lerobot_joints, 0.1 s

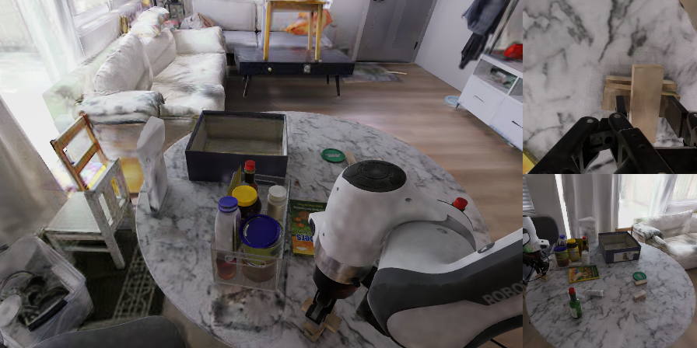R joints 14 17 6 -136 -4 154 7, 478 173 48, -1 0 -100, -25 97 0, 42. Camera 364 449 595, 59 -51 -63, -63 -78 5
{"j1.pos": 13.8, "j2.pos": 17.0, "j3.pos": 5.6, "j4.pos": -135.6, "j5.pos": -3.6, "j6.pos": 154.1, "j7.pos": 7.2, "grip.pos": 48}

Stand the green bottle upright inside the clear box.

{"j1.pos": 13.6, "j2.pos": 15.5, "j3.pos": 6.0, "j4.pos": -135.7, "j5.pos": -3.0, "j6.pos": 152.7, "j7.pos": 6.9, "grip.pos": 48}
